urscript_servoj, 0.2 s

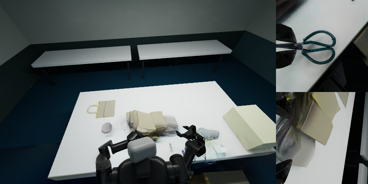R joints 3 -8 -46 -130 31 48 94, 383 -434 234, 76 34 -56, 40 -91 -1, 92. L joints -43 23 -77 -108 -24 32 -83, 253 -67 59, -30 -25 -92, -69 73 2, 16. Camera -70 12 1349, 68 -4 -73, -9 -100 -3
servoj([0.0455, -0.1344, -0.8053, -2.2639, 0.5350, 0.8380, 1.6330]) # right
rq_move(0) # right
servoj([-0.7485, 0.4030, -1.3360, -1.8858, -0.4222, 0.5564, -1.4529]) # left
rq_move(210) # left

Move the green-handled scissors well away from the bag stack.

servoj([-0.6597, 0.5648, -1.1786, -1.8823, -0.2716, 0.4656, -1.4506]) # left
rq_move(252) # left
